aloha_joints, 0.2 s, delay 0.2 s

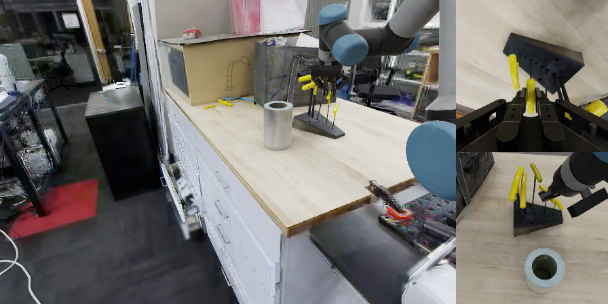R joints -199 -69 115 -158 -104 211, 598 -132 166, 26 -35 -90, 81 59 0, 12. Camera -100 571 440, 82 -33 -48, -40 -91 -7
[-3.480, -1.199, 2.006, -2.761, -1.822, 3.691, 0.14]

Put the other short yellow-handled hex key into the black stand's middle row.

[-3.478, -1.192, 2.009, -2.769, -1.822, 3.691, 0.00]
